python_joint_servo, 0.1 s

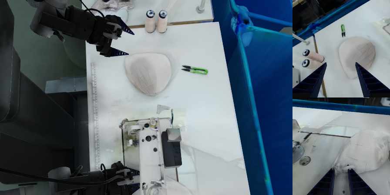R joints 16 -27 11 -97 -7 7 -78, 363 -300 10, 88 8 -47, 13 -99 6, 29. L joints -4 40 -42 -140 -17 75 59, 354 139 161, 79 -11 -60, -36 -88 -30, 68. Camera 370 -319 1057, 3 28 -96, 100 -9 0
right.servo_j([0.287, -0.463, 0.199, -1.687, -0.114, 0.123, -1.360])
right.gripper.move(0.029)
left.servo_j([-0.070, 0.693, -0.740, -2.452, -0.289, 1.302, 1.037])
left.gripper.move(0.068)

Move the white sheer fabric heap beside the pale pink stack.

right.gripper.move(0.000)
left.servo_j([0.091, 0.820, -0.644, -2.501, -0.297, 1.118, 0.906])
